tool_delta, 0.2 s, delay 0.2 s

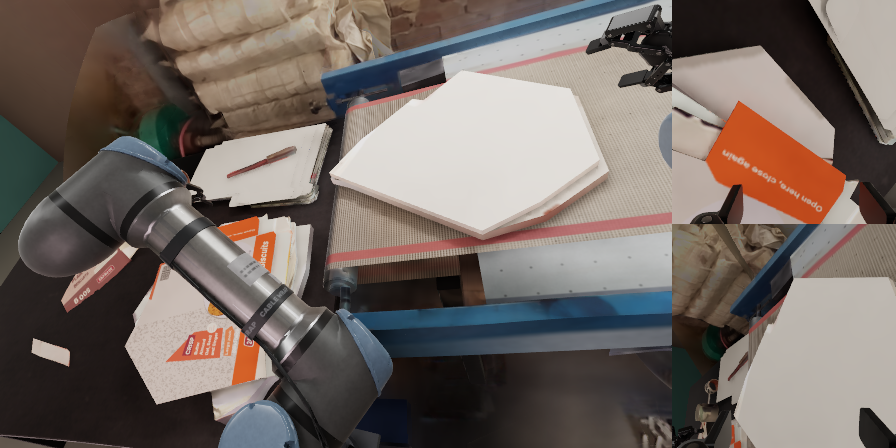R 282 459 593, -57 48 66, 56 82 -11, 88. L -690 714 774, 39 91 17, 68 -40 62, 80. Camera 899, -27 73 63, 94 35 0

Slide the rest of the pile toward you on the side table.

R500500500 L568316467527514470501
